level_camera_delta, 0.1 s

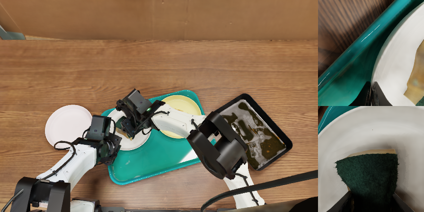R -127 889 343, -51 85 10, 64 30 70, 36. L -167 888 262, 14 95 29, 41 -32 85, 3. Camera 915, -1 90 44, 100 1 0

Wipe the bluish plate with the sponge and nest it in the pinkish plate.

R522505529498500503496 L500500500500500500497
